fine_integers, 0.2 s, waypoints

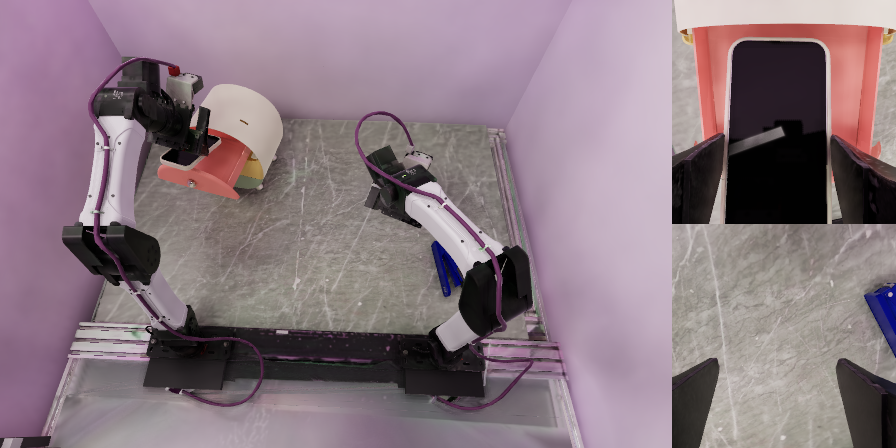R 315 -185 159, 50 -23 -84, -40 -92 2, 89. L 398 307 281, 54 -15 -83, -26 -97 0, 75. Camera -162 -49 974, 47 1 -88, 4 -100 1
31481,-18507,15936,28293,-5806,8391,8908,39790,30676,28063,29085,-3850,8802,7514

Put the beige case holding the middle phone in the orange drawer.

31500,-18499,15957,28297,-5785,8415,8973,40937,29924,26716,29366,-3616,8274,5704
